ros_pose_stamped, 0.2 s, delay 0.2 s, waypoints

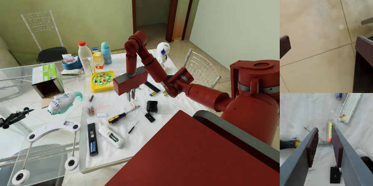R 478 -351 63, 11 -1 -99, -13 -99 0, 20. L 196 435 -409, 25 0 -97, 0 -100 0, 94. Base. Head -46 45. Camera 95 -42 585, 51 -50 -70, -71 -71 -1
right_pose: {position: {x: 0.4777, y: -0.3512, z: 0.0633}, orientation: {x: 0.996, y: -0.065, z: 0.054, w: 0.003}}
right_gripper: {position: 0.0196}
left_pose: {position: {x: 0.1961, y: 0.4347, z: -0.4086}, orientation: {x: -0.992, y: 0.002, z: -0.124, w: 0.000}}
left_gripper: {position: 0.0940}
base: {forward: 0.0000, left: 0.0000, turn_left: 0.000}
head: {pan: -0.800, tilt: 0.779}

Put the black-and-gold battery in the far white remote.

right_pose: {position: {x: 0.4738, y: -0.3760, z: 0.0628}, orientation: {x: 0.996, y: -0.074, z: 0.048, w: 0.003}}
right_gripper: {position: 0.0177}
left_pose: {position: {x: 0.1969, y: 0.4344, z: -0.4079}, orientation: {x: -0.992, y: 0.002, z: -0.125, w: 0.000}}
base: {forward: -0.0002, left: 0.0000, turn_left: -0.001}
head: {pan: -0.796, tilt: 0.779}
